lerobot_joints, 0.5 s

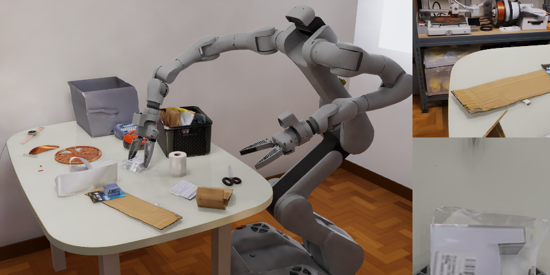R joints 27 -56 -97 -84 73 -42 13, 638 -222 25, 37 32 -87, 64 -77 -1, 74. L joints 128 -4 -9 -163 -5 16 -7, 339 257 186, 93 -1 -36, -1 -100 0, 119. Camera 1025 1683 841, -32 -88 -34, -94 34 0
{"right_j1.pos": 27.2, "right_j2.pos": -56.2, "right_j3.pos": -96.9, "right_j4.pos": -84.4, "right_j5.pos": 72.7, "right_j6.pos": -41.6, "right_j7.pos": 13.1, "right_grip.pos": 61, "left_j1.pos": 128.2, "left_j2.pos": -3.8, "left_j3.pos": -8.5, "left_j4.pos": -163.4, "left_j5.pos": -5.2, "left_j6.pos": 16.5, "left_j7.pos": -6.8, "left_grip.pos": 99}

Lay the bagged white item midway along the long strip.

{"right_j1.pos": 30.9, "right_j2.pos": -58.4, "right_j3.pos": -95.7, "right_j4.pos": -87.9, "right_j5.pos": 74.0, "right_j6.pos": -46.2, "right_j7.pos": 13.4, "right_grip.pos": 45, "left_j1.pos": 128.2, "left_j2.pos": -3.8, "left_j3.pos": -8.5, "left_j4.pos": -163.4, "left_j5.pos": -5.2, "left_j6.pos": 16.5, "left_j7.pos": -6.8, "left_grip.pos": 100}
